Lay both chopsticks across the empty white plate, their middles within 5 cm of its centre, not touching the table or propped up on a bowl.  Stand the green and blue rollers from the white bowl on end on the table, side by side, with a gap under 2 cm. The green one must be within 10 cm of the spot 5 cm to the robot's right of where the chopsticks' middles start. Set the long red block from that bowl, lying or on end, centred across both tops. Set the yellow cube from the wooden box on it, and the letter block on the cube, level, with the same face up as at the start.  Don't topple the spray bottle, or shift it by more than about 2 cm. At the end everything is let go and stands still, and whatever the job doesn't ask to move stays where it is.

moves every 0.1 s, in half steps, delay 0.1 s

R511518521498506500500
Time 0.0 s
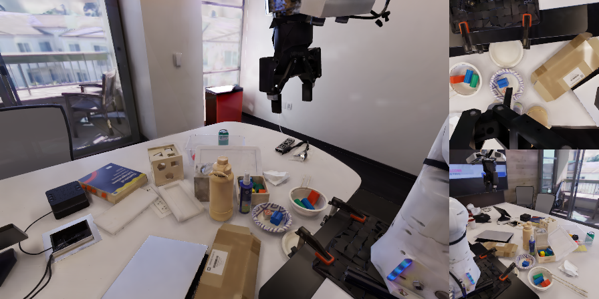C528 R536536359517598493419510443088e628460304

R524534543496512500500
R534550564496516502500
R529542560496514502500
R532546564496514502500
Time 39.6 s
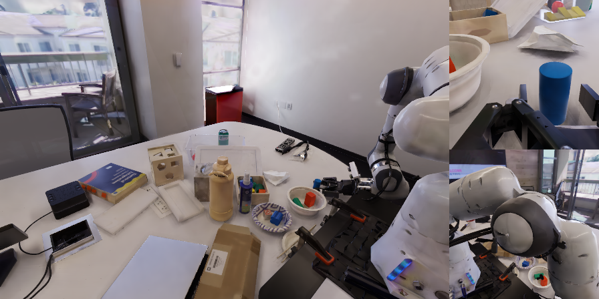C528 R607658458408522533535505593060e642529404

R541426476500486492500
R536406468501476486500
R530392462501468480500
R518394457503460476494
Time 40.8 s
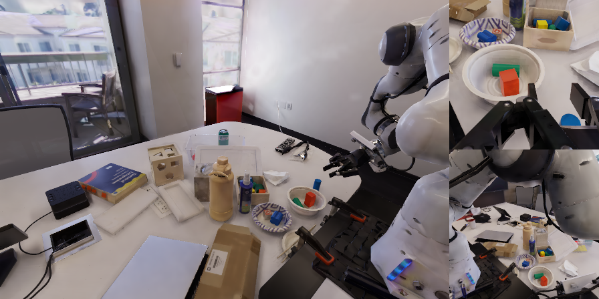C528 R611631445413547486482496598042e627501401

R455524440510462471500
R461528448509470477500
R471532456507476482500
R480530465505482486500
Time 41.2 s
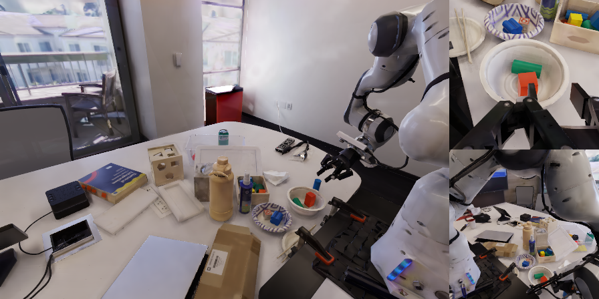C528 R602635437424558471462496592042e618496401

R488526473505488488500
R491524478505490490500
R493522482506492492500
R493520484506492492500
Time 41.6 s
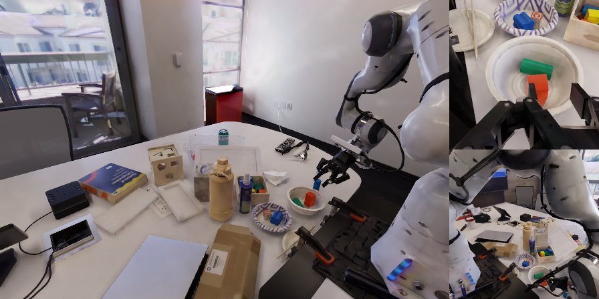C528 R600638434427561468457497590042e614496401

R493520486506492492500
R493520486506492492500
R491520486504492494500
R495516488504494494500
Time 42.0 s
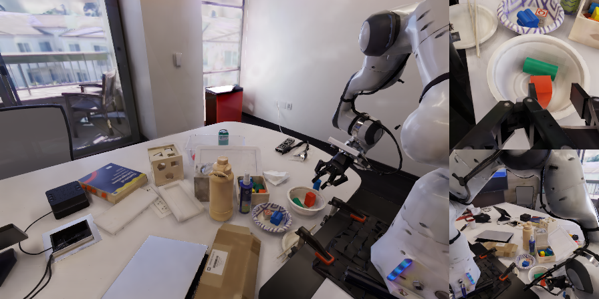C528 R598640433429562466455497589042e613496401

R500514492504496494500
R504512494504498494500
R506510494504498496500
R506510496
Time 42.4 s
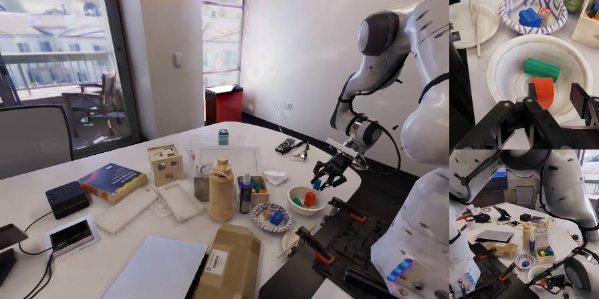C528 R597641432430563466453497588042e612496401

R504508496
R504506496
R502504498
hold
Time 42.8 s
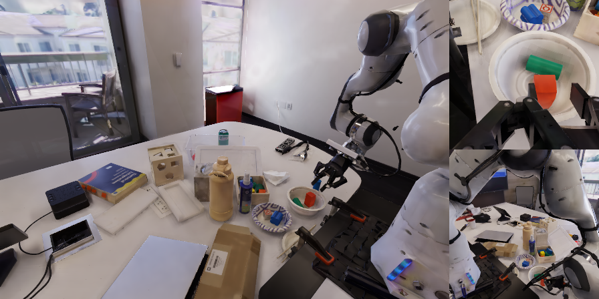C528 R598642432431564466453496588042e612496401

hold
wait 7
R492510494
R485522491500500498500
R481528489
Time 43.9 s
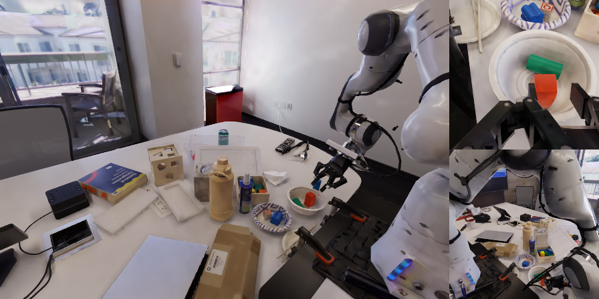C528 R598642431432565466452496588042e611496401

R481534489
R483534491
R486534495498502498500
R490532499
